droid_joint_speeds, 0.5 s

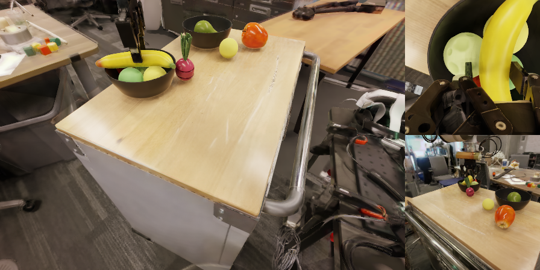R joints 4 39 3 -72 -1 112 -20, 734 80 85, 0 1 -100, -44 90 1, 49. Camera 407 443 300, 27 -62 -73, -91 -40 0

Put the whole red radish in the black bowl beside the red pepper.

[0.00, -0.02, 0.00, 0.01, 0.00, -0.03, 0.01, 0.44]
